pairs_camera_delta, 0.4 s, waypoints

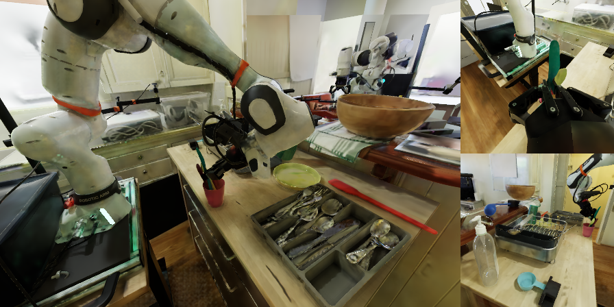R -76 68 550, -76 45 47, 29 -42 86, 14. Camera 426, -5 -90 -44

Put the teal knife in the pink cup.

position x=+11 y=+16 z=+8 rotation rx=+0.5 ry=+0.5 rz=+0.3 grip=-14
